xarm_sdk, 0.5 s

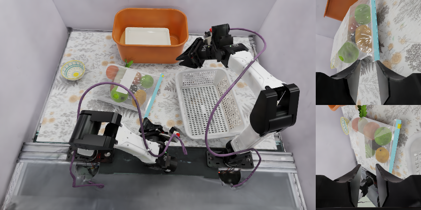R 370 -71 219, 42 70 -57, -18 -55 -81, 25. L 129 54 93, 98 -7 -16, -17 -54 -82, 28. Camera -180 20 853, 46 0 -89, 4 -100 2
right.set_servo_cartesian([370.2, -71.3, 218.7, -125.1, -5.8, -26.7])
right.set_gripper_position(234)
left.set_servo_cartesian([128.8, 54.2, 93.4, -101.3, -32.8, -87.6])
left.set_gripper_position(256)

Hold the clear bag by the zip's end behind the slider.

right.set_servo_cartesian([372.1, -71.3, 217.8, -125.2, -5.8, -27.2])
right.set_gripper_position(241)
left.set_servo_cartesian([127.4, 56.8, 126.7, -100.3, -31.8, -88.7])
left.set_gripper_position(260)
